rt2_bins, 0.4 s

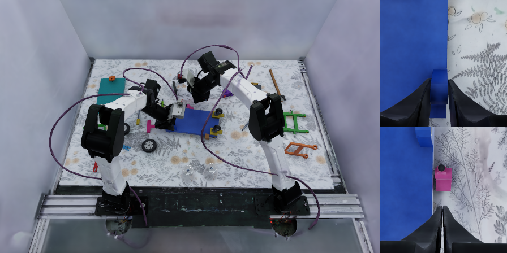R 438 21 86, 8 62 -78, 99 -13 0, 0. L 320 114 54, -9 -70 -70, -99 15 -2, 14. Camera -194 36 937, 50 1 -86, 0 -100 -1

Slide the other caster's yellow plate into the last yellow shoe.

0 128 128 128 128 128 128 255 128 128 128 128 128 128 255
